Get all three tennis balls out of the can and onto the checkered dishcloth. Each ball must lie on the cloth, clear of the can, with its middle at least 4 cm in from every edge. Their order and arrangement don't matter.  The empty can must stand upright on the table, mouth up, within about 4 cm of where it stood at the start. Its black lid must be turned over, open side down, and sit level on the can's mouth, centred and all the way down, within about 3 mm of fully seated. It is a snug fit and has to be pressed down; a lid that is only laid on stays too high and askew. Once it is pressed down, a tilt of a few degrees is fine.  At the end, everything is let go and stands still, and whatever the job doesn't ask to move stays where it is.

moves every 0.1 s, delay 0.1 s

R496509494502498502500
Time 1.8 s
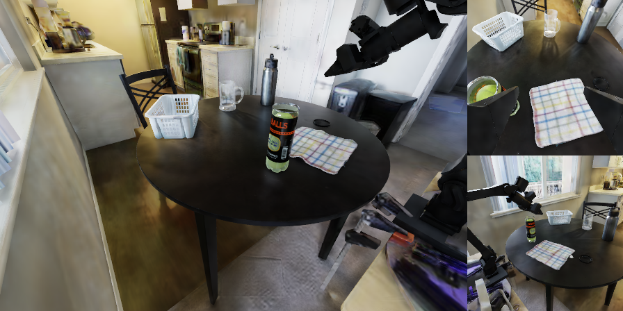C534 R574529400455564563581499559087

R492517489504496503500
R485533479506492506500
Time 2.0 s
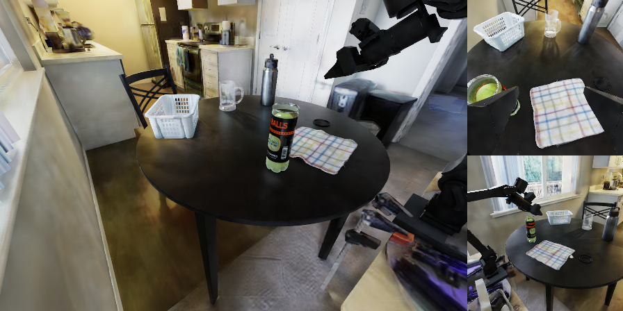C534 R573531398453562563580500560087

R481542472509489508500
R478551467510487510500
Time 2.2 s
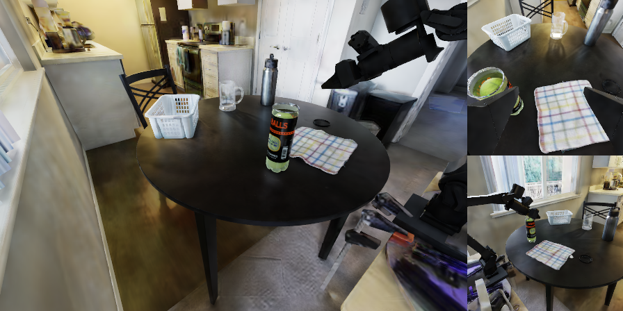C534 R570538394447557563576500564087

R478552465510486511500
R478553465510486512500
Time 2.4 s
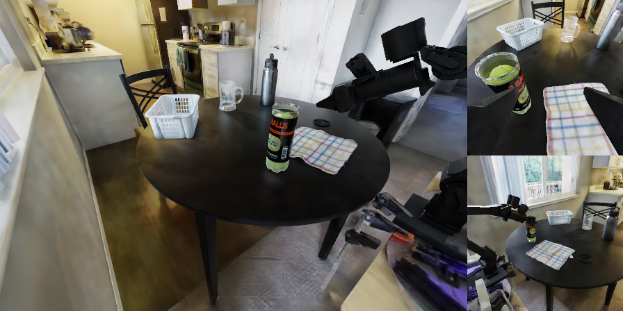C534 R565551385435546560568501573087

R477552465510486512500
R482542471508489510500
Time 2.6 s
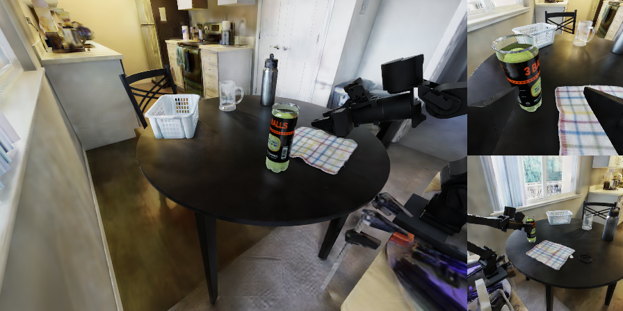C534 R561559380428539557562501578087

R487532478506492508500
R493516489503496504500
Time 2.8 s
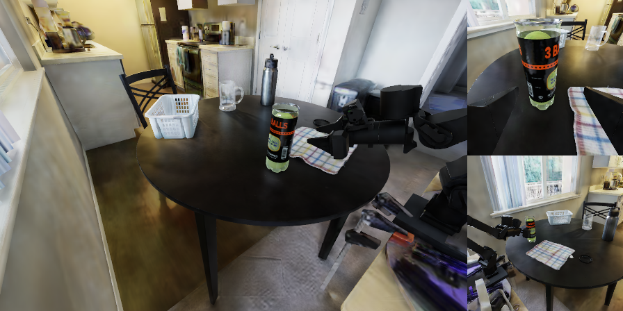C534 R557569373420529553555501583087

R498505496
hold
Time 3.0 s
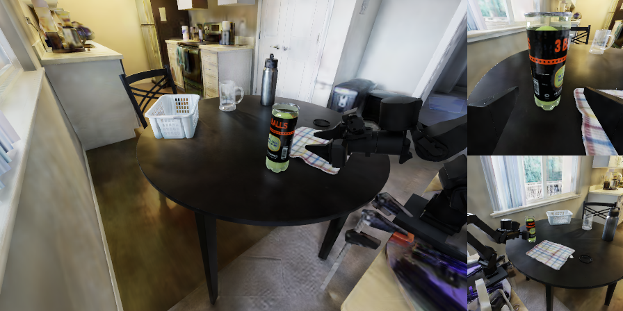C534 R556569372419527552554501584087

hold
hold
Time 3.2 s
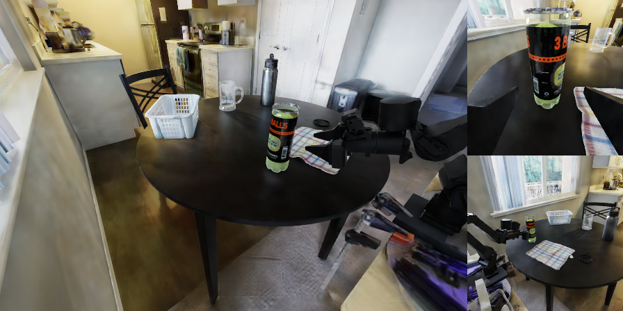C534 R556570372419527552554501584087

hold
R492504505501500501500
R485509510502500503500
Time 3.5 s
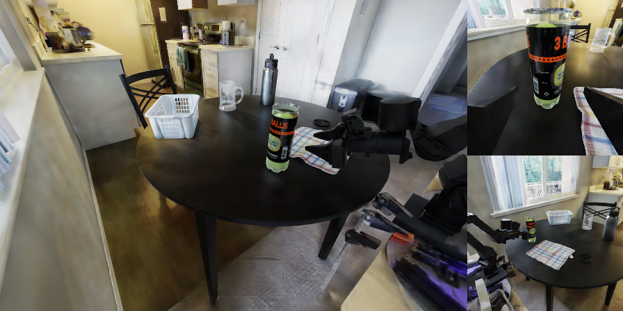C534 R556570372419528552554501584087

R474511516503500506500
R468514520504500506500
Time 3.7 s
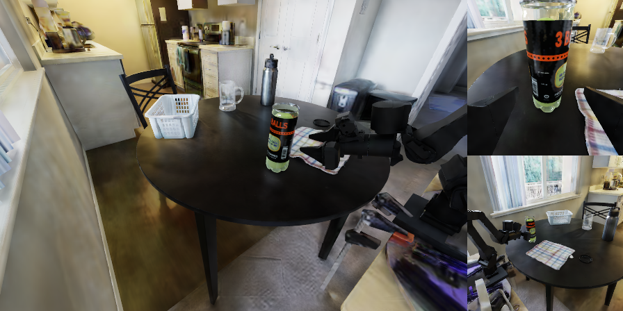C534 R552573375419525552554501584087

R468510520504499505500
R471506518502499504500
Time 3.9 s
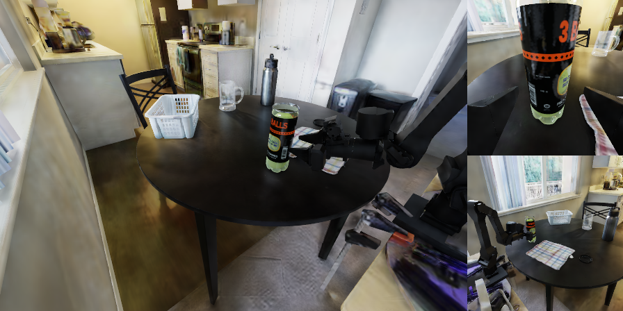C534 R546575379418520553554501584087

R475504516501500503500
R476503515
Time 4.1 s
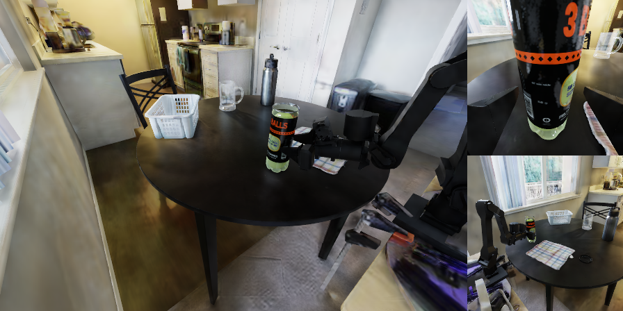C534 R539577383417517553554501584087

R486502509501500501491
R495501503501500500491
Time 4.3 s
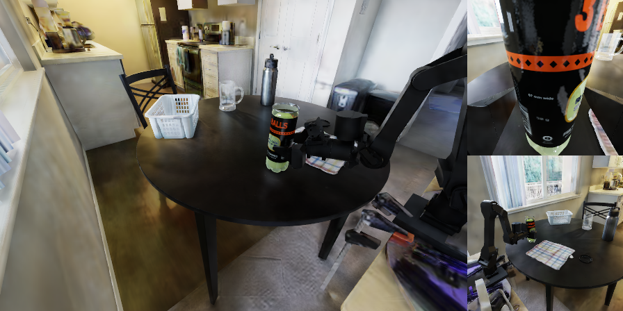C534 R536578385417516553554501584083

R500500500500500500482
R500501499500500500482
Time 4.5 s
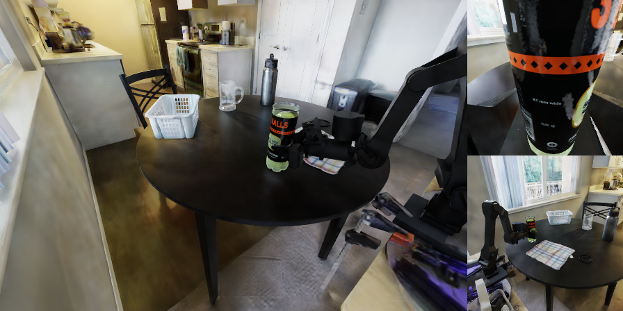C534 R536578385417516553554501584075

R499500500500500500482
R500500500500500500482
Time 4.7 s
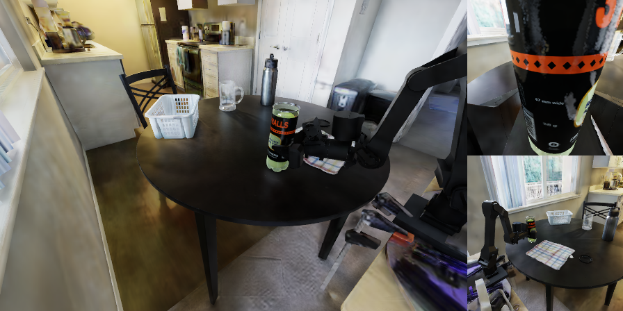C534 R536578385416516553553501585072

R500499500500500500491
R500501500500500500491
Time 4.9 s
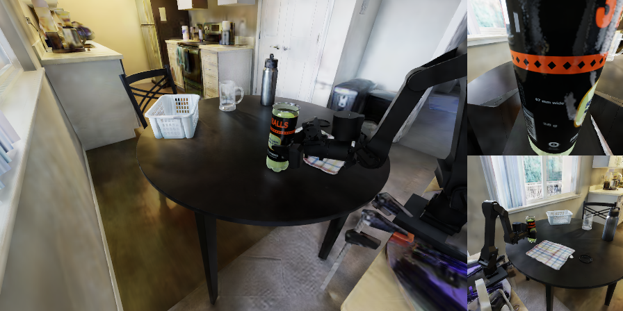C534 R536578385417516553554501584071

R500500500500500500491
hold
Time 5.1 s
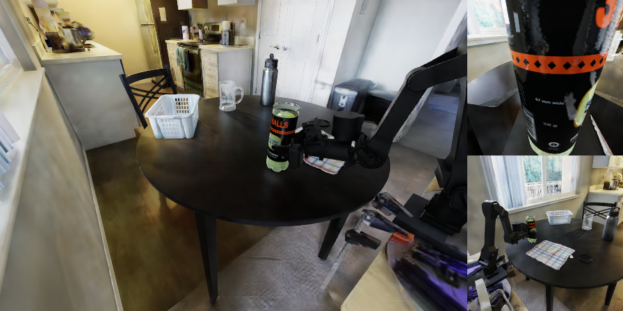C534 R536578385417516553554501584071

hold
hold
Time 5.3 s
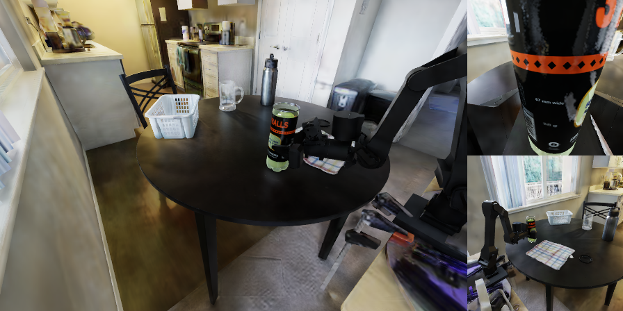C534 R536578385417516553554501584071

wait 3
R500489500
R500478500
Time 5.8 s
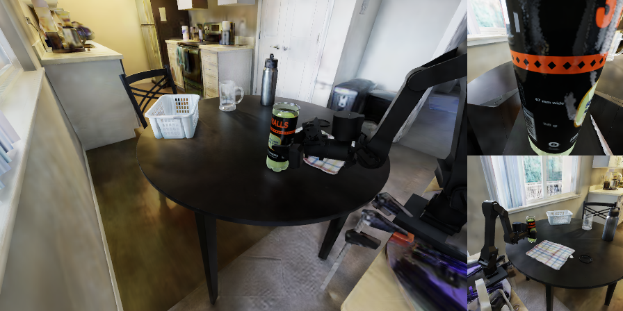C534 R536577385417517553554501584071

R505474505493504501490
R509475510486508502490
